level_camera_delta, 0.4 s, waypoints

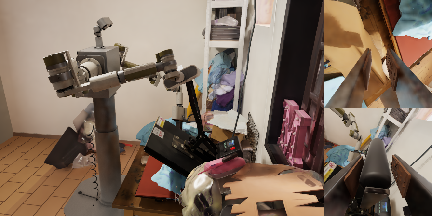R 122 277 1160, 29 26 92, 86 -49 -13, 42. L 113 718 1496, -2 89 -45, -52 -40 -76, 22. Camera 905, 0 34 94, 100 0 0

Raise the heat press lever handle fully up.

R524489497498502507499 L500500500500500500501
